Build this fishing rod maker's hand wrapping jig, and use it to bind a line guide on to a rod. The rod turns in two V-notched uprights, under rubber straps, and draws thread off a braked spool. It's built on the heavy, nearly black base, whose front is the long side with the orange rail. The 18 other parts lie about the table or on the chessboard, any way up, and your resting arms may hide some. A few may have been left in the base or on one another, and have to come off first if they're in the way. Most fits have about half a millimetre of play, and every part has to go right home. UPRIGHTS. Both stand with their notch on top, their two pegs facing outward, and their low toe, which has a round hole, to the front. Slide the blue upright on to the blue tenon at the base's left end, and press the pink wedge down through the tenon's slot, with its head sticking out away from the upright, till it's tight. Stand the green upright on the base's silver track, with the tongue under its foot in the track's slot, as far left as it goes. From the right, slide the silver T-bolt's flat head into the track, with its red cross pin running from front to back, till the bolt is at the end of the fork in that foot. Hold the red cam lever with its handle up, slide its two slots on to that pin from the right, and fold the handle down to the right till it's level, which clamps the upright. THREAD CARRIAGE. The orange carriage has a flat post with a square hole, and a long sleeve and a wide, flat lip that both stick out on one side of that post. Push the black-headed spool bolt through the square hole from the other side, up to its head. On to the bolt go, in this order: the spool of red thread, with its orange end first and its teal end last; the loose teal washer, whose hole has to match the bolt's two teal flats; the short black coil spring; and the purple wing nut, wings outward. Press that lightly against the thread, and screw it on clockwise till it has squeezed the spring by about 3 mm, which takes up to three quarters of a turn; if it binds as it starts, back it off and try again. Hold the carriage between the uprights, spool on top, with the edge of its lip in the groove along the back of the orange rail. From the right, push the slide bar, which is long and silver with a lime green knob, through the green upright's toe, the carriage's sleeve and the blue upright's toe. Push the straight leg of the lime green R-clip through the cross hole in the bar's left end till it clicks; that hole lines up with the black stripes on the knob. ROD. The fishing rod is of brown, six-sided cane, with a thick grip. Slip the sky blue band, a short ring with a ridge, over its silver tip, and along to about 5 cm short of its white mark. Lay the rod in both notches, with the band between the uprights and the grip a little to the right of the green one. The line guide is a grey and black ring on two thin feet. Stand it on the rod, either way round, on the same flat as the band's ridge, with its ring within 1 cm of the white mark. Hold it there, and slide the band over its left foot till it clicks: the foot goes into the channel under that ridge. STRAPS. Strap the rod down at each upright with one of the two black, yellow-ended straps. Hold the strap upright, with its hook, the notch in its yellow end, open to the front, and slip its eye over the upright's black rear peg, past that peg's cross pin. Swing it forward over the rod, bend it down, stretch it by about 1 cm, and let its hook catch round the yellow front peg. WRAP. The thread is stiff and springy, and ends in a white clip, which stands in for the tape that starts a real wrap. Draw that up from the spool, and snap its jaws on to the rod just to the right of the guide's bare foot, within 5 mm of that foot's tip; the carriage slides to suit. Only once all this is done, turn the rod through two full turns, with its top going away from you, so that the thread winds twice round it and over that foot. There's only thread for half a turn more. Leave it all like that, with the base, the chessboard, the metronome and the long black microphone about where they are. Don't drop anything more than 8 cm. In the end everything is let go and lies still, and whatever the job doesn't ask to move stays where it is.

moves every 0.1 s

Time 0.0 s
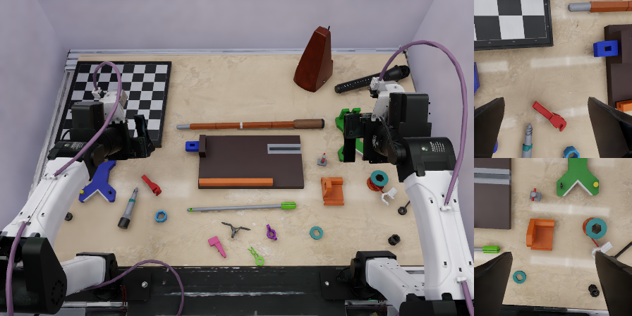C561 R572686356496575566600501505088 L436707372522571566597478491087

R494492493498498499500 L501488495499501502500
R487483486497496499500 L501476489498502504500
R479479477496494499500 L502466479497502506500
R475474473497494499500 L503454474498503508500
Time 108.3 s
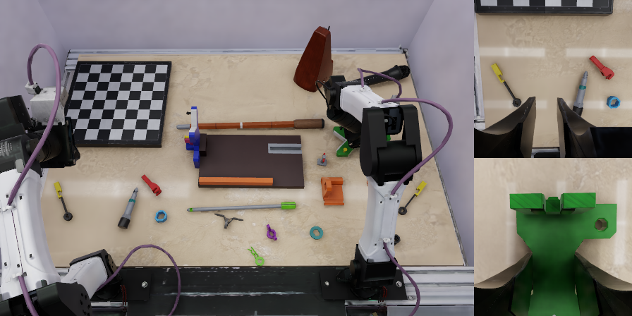C561 R594737389575566501499503400040 L409682354501577564600499499021

R504500494497501499490
R502499497
hold
hold
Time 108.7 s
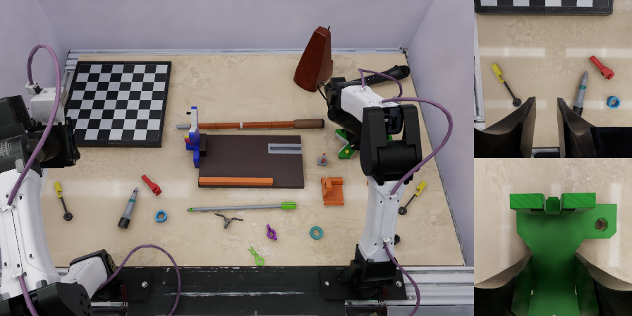C561 R595737388576565499499500400040 L409682354501577564600499499021

R499499502
R499499502
R499499503
R499499503
R499499502
R499499502
R499499502
R499500502
R500500500500500500490
R500500500500500500524
R500500500500500500524
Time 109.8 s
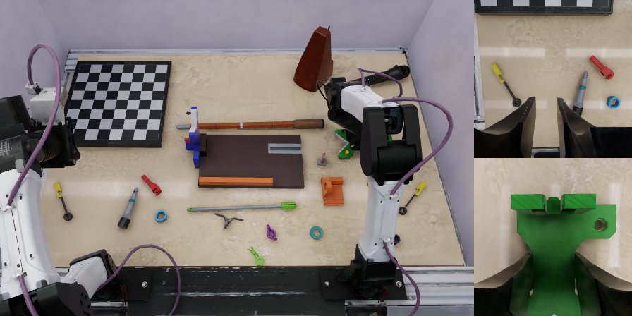C561 R595737388576565499499500400042 L409682354501577564600499499021

R500500500500500500521
hold
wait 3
R496495501
R491490501
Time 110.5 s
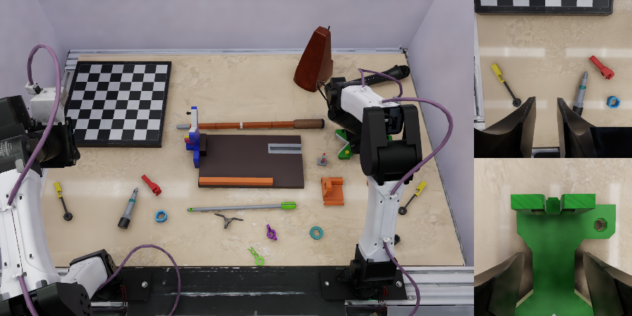C561 R595737388576565499499500400063 L409682354501577564600499499021

R487482501
R483477500
R481476499
R481476497
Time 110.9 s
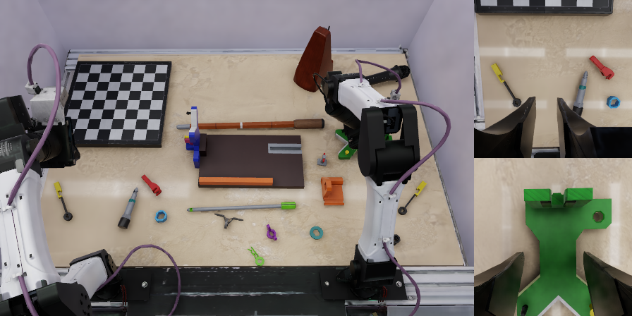C561 R592731389576564498498500400063 L409682354501577564600499499021

R486478496495492500500
R491481496490486500500
R494483496487480501500
R495481498485476501500
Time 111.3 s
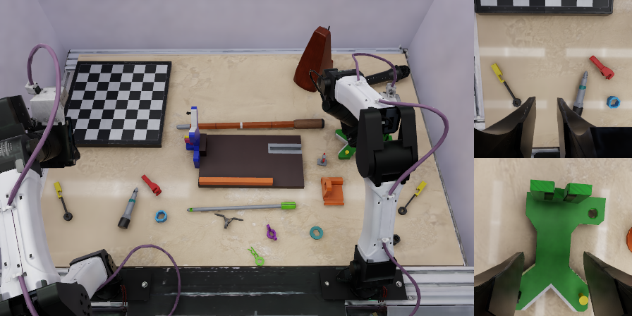C561 R591728388577564500508491401063 L409682354501577564600499499021

R495481500486474501500
R495484500485473501500
R496489499484473501500
R496491500484473501500
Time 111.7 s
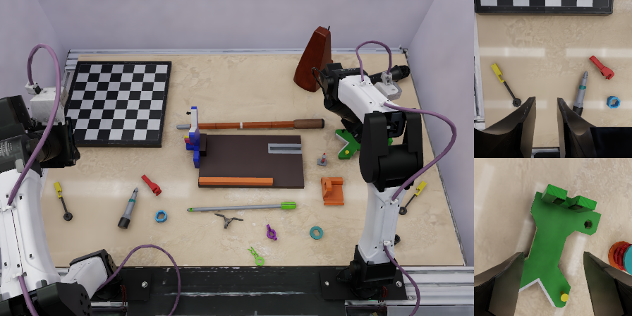C561 R591724388576565507530476408063 L409682354501577564600499499021

R496492500484473501500
R495492500484473502500
R494492502485473503500
R493493502485472504500
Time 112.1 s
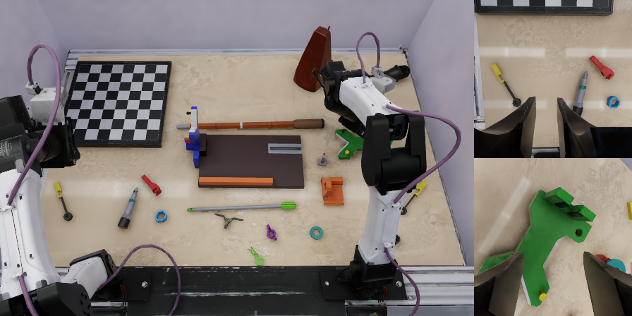C561 R592722387574566513549460423063 L409682354501577564600499499021

R492493502485472504500
R493494502485472504500
R493494503486473504505
R494495503486473504505
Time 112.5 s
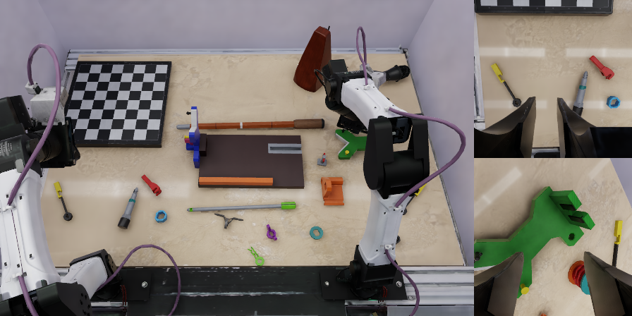C561 R592721387570569518564451441064 L409682354501577564600499499021

R494496503486473504500
R494496503486473504500
R495496503486473504500
R495496503486473504500
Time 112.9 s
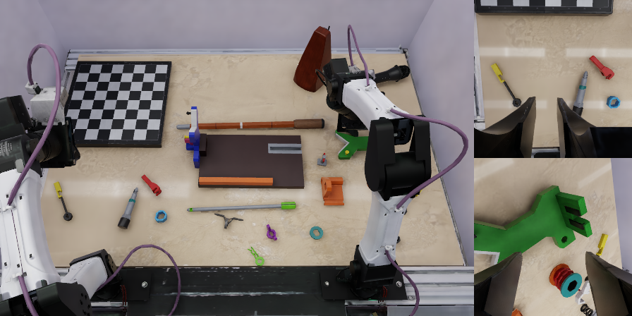C561 R592721388564574521576443470067 L409682354501577564600499499021

R495496503487473504500
R494495503487473505500
R494496503487472505500
R494496503487472505500
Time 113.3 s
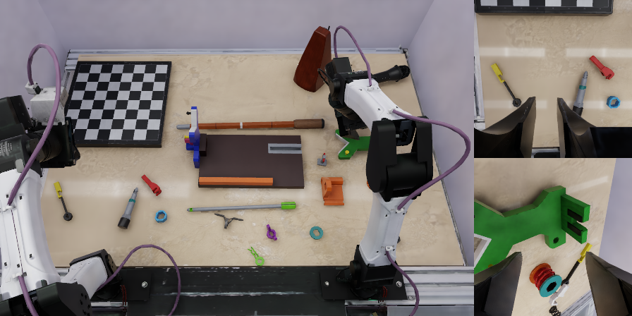C561 R592720388558578523581441498067 L409682354501577564600499499021

R494496503487472505500
R494497503487473505500
R493498503487473505500
R493497503487473505500
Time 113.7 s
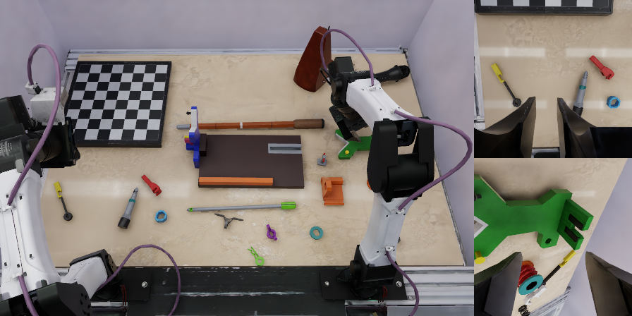C561 R592720388552583523579444525067 L409682354501577564600499499021

R493497502486472505500
R493497502486472505500
R493497503486472505500
R493497504486472505500
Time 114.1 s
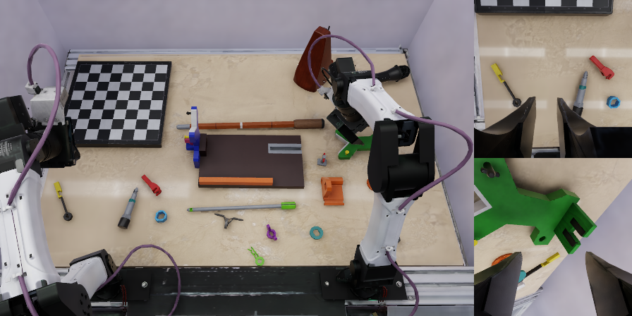C561 R592721387546587520570451552067 L409682354501577564600499499021

R493497505486473505500
R493497506486473505500
R493498506486473505500
R492502505485472505500
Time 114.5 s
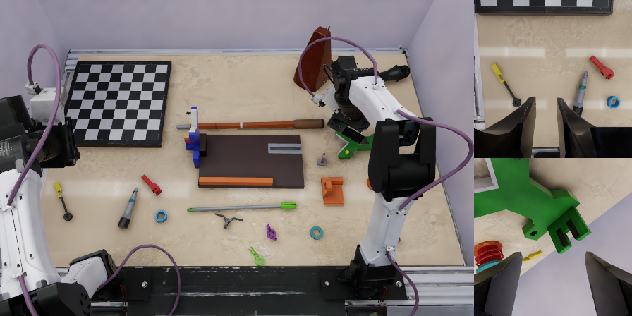C561 R592719388541590517556461573067 L409682354501577564600499499021

R492506504484472505500
R492508504483473505500
R492509504483473505500
R493510503483473505500
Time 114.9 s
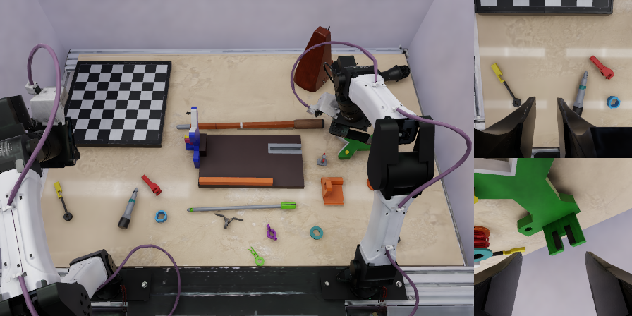C561 R592720388538592512540472587067 L409682354501577564600499499021

R493511502483473505500
R493511502483473506500
R492513503483474506500
R492514503484475506500
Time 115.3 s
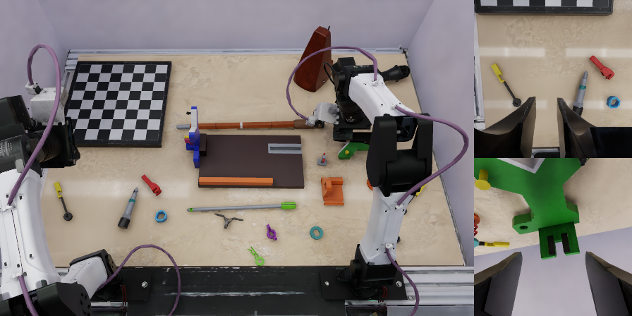C561 R593721389535593506519487597067 L409682354501577564600499499021

R492513502487479505500
R492510501491486505500
R492507502495491505500
R492506502497495506500
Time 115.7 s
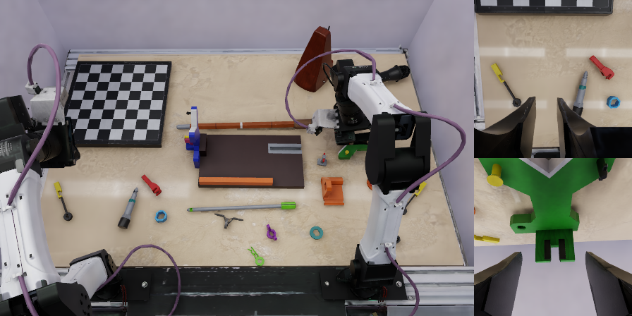C561 R592723389535594501504497600067 L409682354501577564600499499021

R492506502498496506500
R492506502499497506500
R492506502499498505500
R493505501499499504500
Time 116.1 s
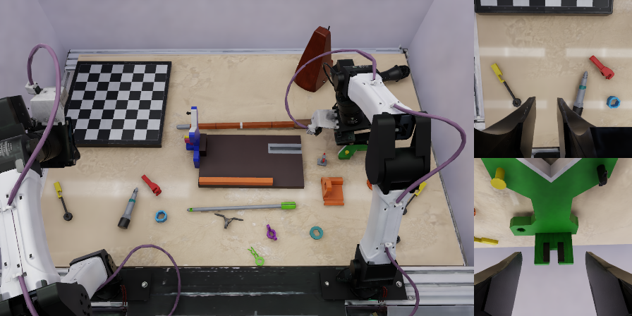C561 R591724389532595501502498600067 L409682354501577564600499499021

R495504501499499503500
R497502501
R498500501
hold
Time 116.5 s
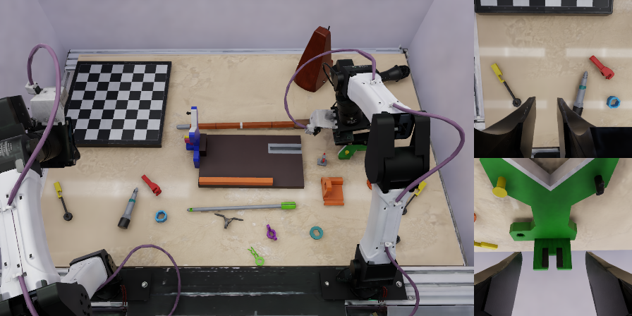C561 R590725389530595501501499600067 L409682354501577564600499499021

hold
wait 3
R503510499
R505520499
R505520499
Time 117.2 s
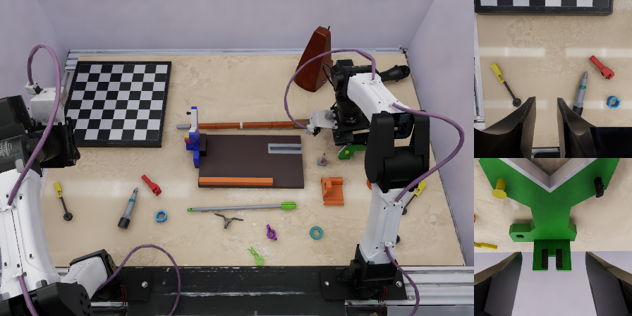C561 R590726390530595501501499600067 L409682354501577564600499499021

R507525497
R507524497
R507524497500501500500
R506522497
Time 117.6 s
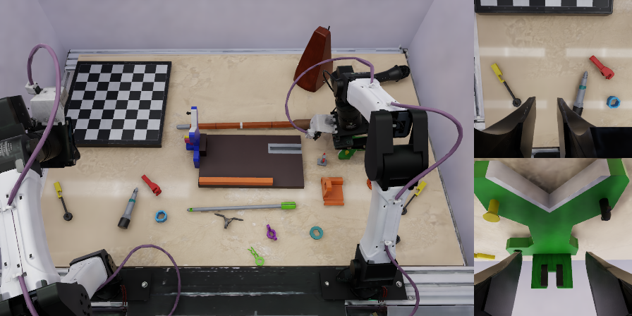C561 R592732389530595500501499600067 L409682354501577564600499499021

R505518498
R504516497
R504515497
R504516496
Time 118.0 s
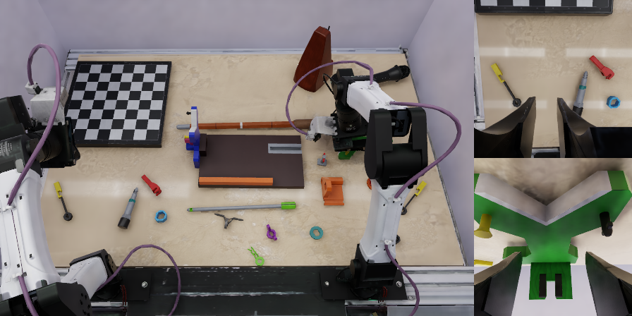C561 R592734390530595501502499600067 L409682354501577564600499499021

R505517495
R505516495
R504513494
R503510495
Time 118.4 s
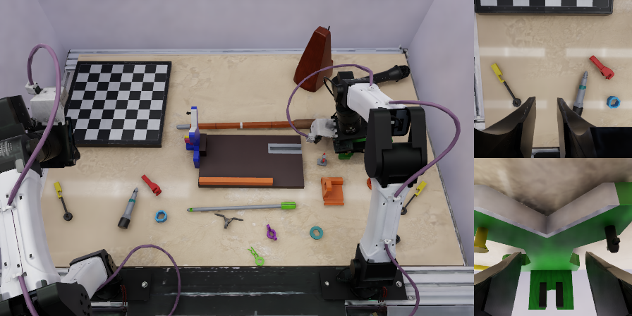C561 R593737390530595500502499600067 L409682354501577564600499499021

R502508495
R502508495
R502508494
R502508494
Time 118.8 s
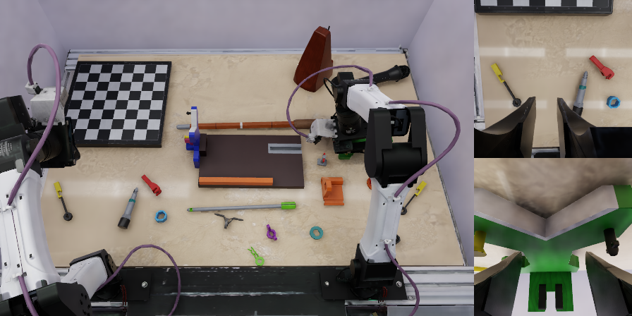C561 R593738390530595501502499600067 L409682354501577564600499499021

R502506495
R502503497
hold
hold
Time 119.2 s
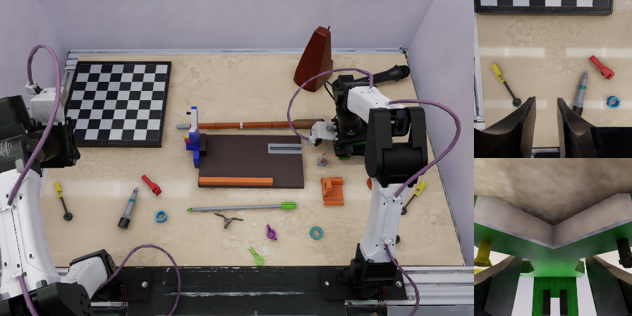C561 R594739389530595500502500600067 L409682354501577564600499499021

hold
hold
hold
R500499500500500500461
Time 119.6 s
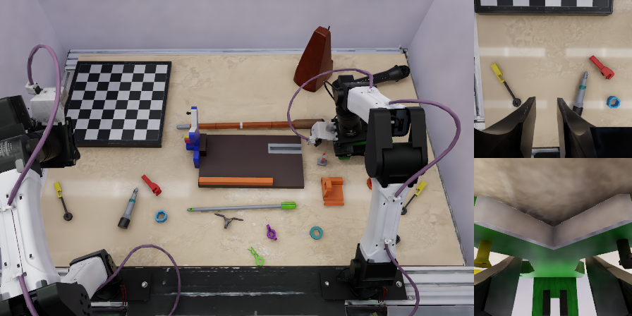C561 R594739389530595500502499600067 L409682354501577564600499499021

R500499500500500500461
R500499500500500500471
R500499501500500499489
R500499501500500499489
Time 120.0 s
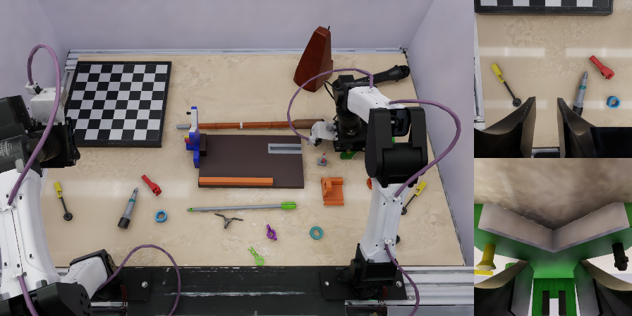C561 R594739389530596500502499600040 L409682354501577564600499499021

R500499501500500499489
R500492501
R500484501
R500476501
R500469501
R500471504
R500475505503500500490
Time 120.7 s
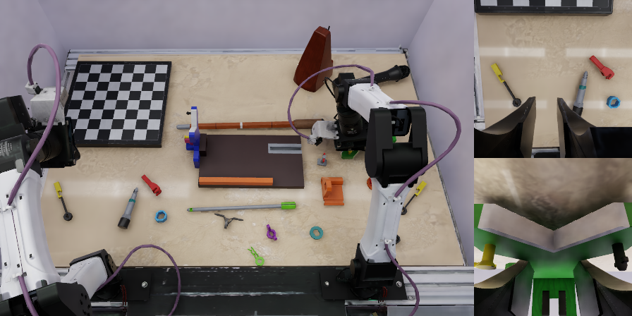C561 R594737388530595497502503600040 L409682354501577564600499499021

R500478504504500500490
R500479505504500500490
R500480506505500500490
R500480506505500500490
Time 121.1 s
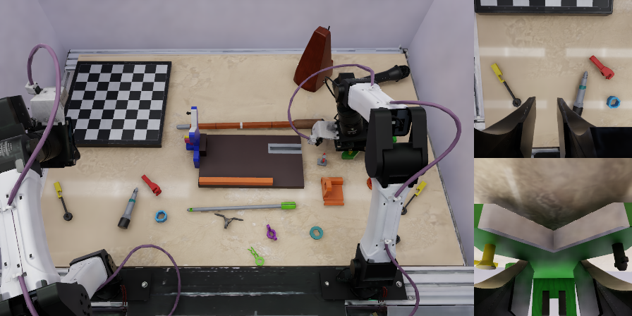C561 R594736387530595496502503600040 L409682354501577564600499499021

R500481507505500500490
R500484507504500500490
R500491504
hold
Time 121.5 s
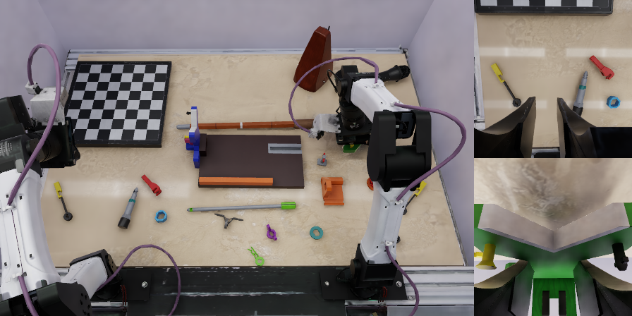C561 R594730389529596501502498600040 L409682354501577564600499499021

R500504498
R500505498
R500504499
R500504499
R500504499
R500504499
R500504499
R500504499
R500504499
R495494499500500506490 L513500502501502501540
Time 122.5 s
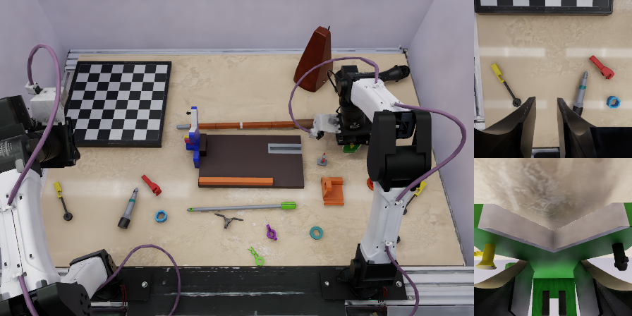C561 R594730389529596501502499600040 L409682354501577564600499499027

R490483498500500513490 L527500504503505502540
R484479498500500518490 L539503505504506503540
R481473500501500521490 L542504506506505504527
R478470501503500521490 L538503507508502505522
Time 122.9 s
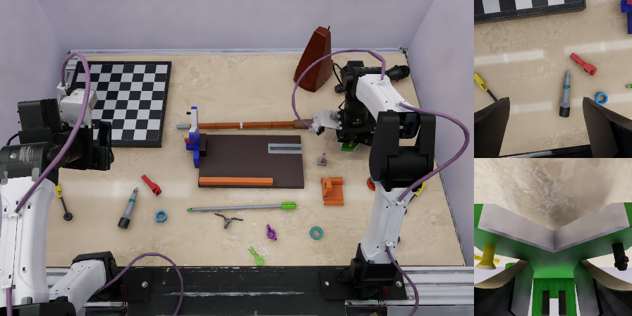C561 R591729388519598498503501600040 L421684354507577564599501487076

R473471500503499522490 L535503510509500505510
R470474498503499522490 L534504512509499504500
R468476498503499522490 L534504513510499504500
R476480499503500517490 L520501513509496503500
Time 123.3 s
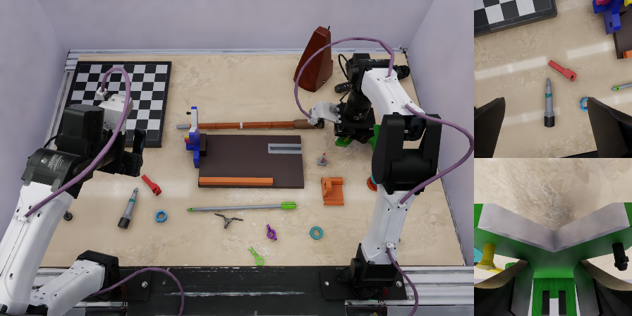C561 R584724388500600498503502600040 L438688354511574566597507476086

R474480500503500517490 L521501513509496502500
R471479501504500518490 L525502514509497502500
R466477501504500521490 L534506514509499503500
R472478501504500517490 L526505512507499502500
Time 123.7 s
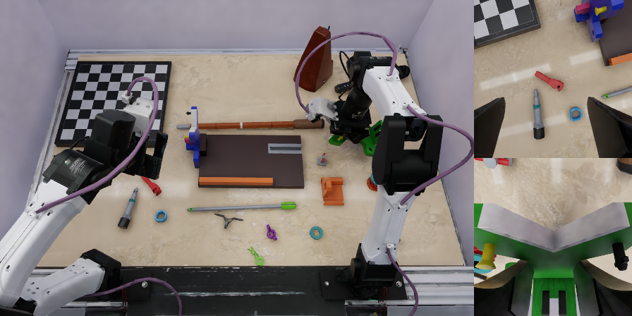C561 R578723387486599498503503600040 L448690355513571569595511471086

R469477502504500518490 L524505514508498502500
R466477501504500519490 L526504515510498502500
R461477501504500522490 L535507514510500503500
R468478501505500518490 L528505511508500502500
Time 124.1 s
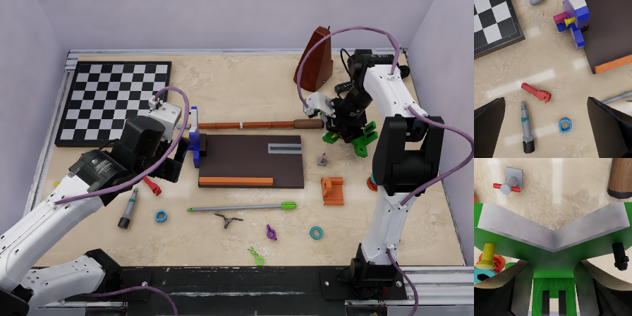C561 R572722387475597498503503600040 L456693357514569571593515467086

R466477501505501519490 L526504513509499501500
R463476501505501520490 L528503514510499501500
R458476500504501523490 L536506514510500502500
R464479500503500519490 L529505511508500501500
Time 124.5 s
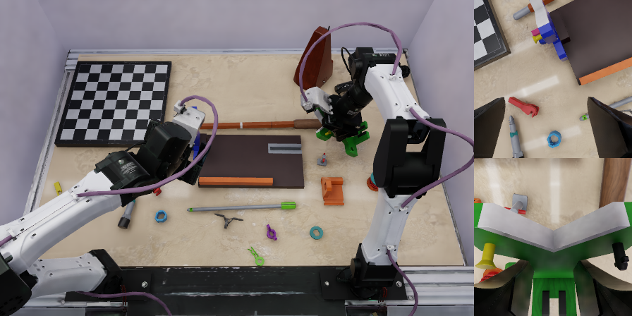C561 R565719387461592500503502600040 L468697358517566573590520461086

R462480499503500520490 L528505512509499501500
R460479499503500521490 L529502513510500500500
R456477498503501524490 L537505514511501501500
R463479498503500520490 L530504511508501501500
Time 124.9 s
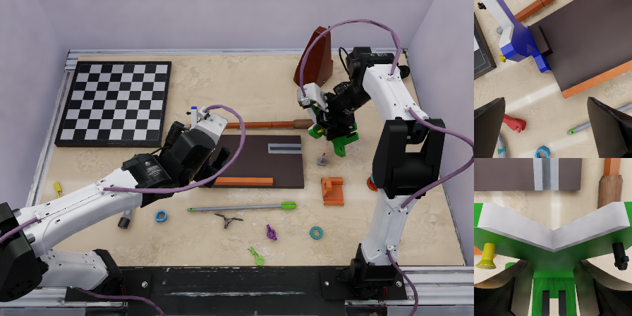C561 R558717387449586500503502600040 L478701359518564574587525457086

R462480497503500521490 L529503512509501501500
R461481497503500522490 L531499513510501500500
R457480496502500524490 L540500514511503501500
R463481497502500520490 L533497512510503500500
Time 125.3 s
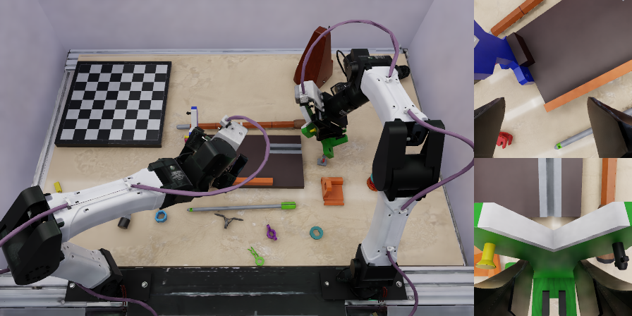C561 R550715386439579500503502600040 L487708360520563575584529453086

R462479498503500521490 L535493514511503499500
R462479498503500523490 L537490516512502498500
R459479497503500525490 L546493516513504499500
R465479498503500522490 L537493513511503499500
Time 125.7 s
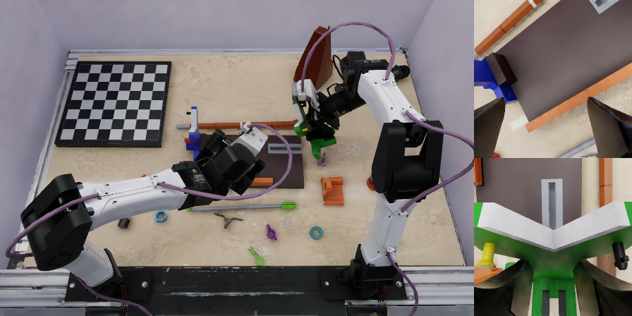C561 R544714385429570500503502600040 L498712361523561576580533449086

R465479498503500522490 L535494513511503499500
R464479499503500524490 L537491515511503499500
R462479498503500526490 L546493516512504499500
R467479498503499522490 L537493513510503499500
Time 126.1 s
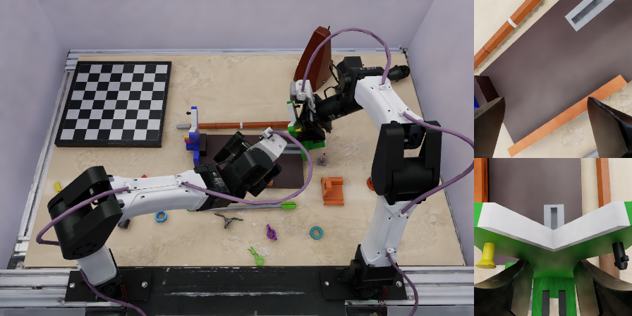C561 R537714385420560501504503600040 L508716363527558577575537446086

R469480499504499523490 L534496511510503499500
R471480500505498523490 L532494512510502499500
R472482499504498523490 L536493513510502498500
R474481499504498522490 L535494511510502498500
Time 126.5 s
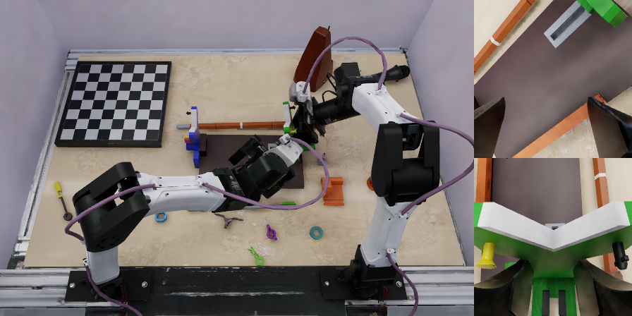C561 R532715384414550503505503600040 L516720364529556578571541443086

R477480500504498519490 L525491509508501498500
R479483499503498519490 L520489509508500498500
R481484499504498518490 L517490509507500498500
R483486498503498518490 L517492508507500498500
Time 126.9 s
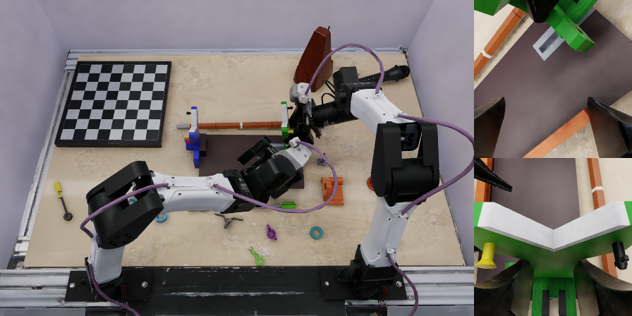C561 R530716385410542504505503600040 L521722365531554578569543442086

R484487497503497517490 L516492507507500498500
R485485498503497517490 L516490507507499498500
R486486499503497517490 L516489507507499497500
R487489498502497516490 L516488507506499497500
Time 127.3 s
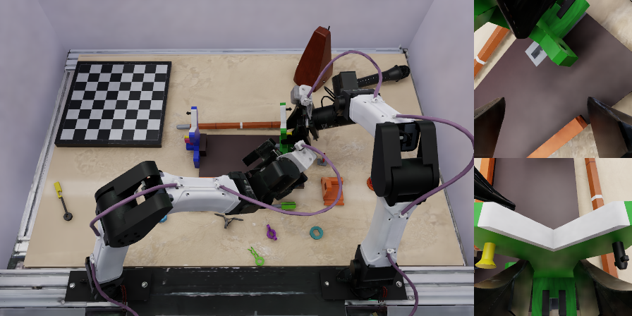C561 R528716385407536504505501600040 L524724365532553578568545442086

R488489497502497515490 L514489507506499497500
R489489497502497513490 L511488507506498497500
R490489496501497512490 L509487506505498497500
R491488496501497510490 L508486505505498497500
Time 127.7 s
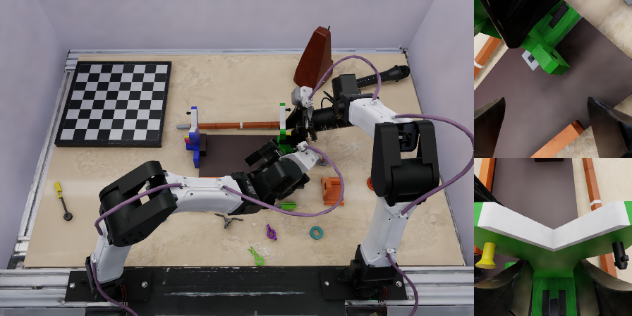C561 R527717385405532505505500600040 L525724366533553578567545441086

R491488496501497510490 L508485505505498497500
R492488495500497509490 L507486505505498497500
R493489495500497509490 L507487505505498497500
R494489497500497507490 L506488505504498497500
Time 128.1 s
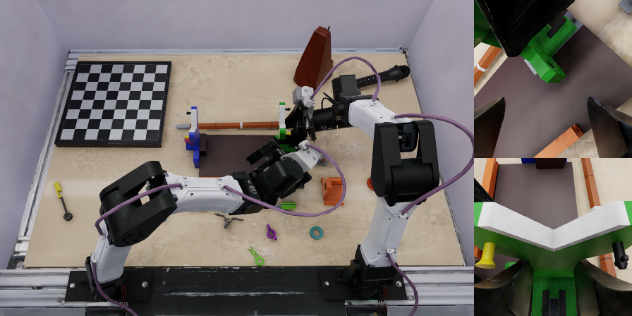C561 R526715385404528504504500600040 L527722366533550580568546443086

R496491497500498505490 L503492503503498498500
R497495498500499503490 L501497502
R499497499
hold
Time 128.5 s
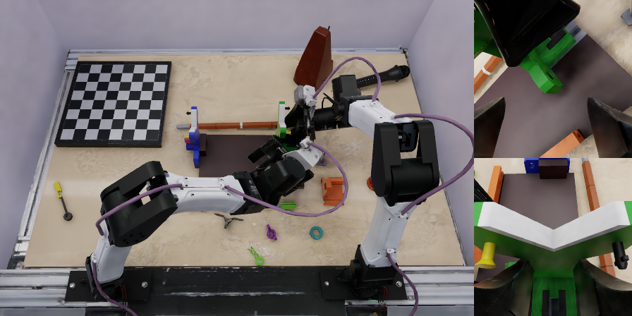C561 R525714384403524503503501600040 L527721367532548582570546445086

hold
hold
hold
R500503500
R499506500
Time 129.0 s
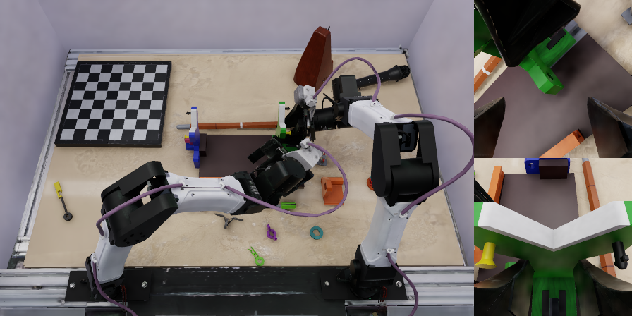C561 R525714384403523503503501600040 L527721367532548582570546445086

R498508500501499499490
R498509501
R498511502
R497513502
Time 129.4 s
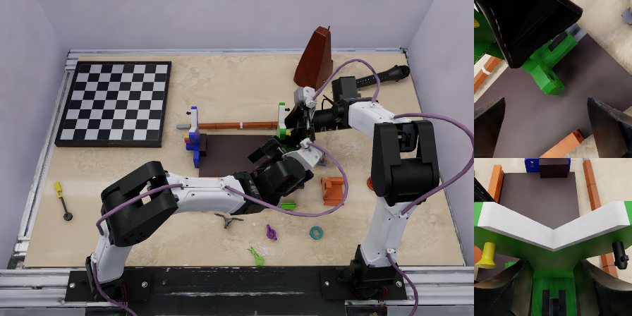C561 R525715384403523503503501600040 L527721367532548582570546445086

R498513501
R498513501
R498513500
R498513500
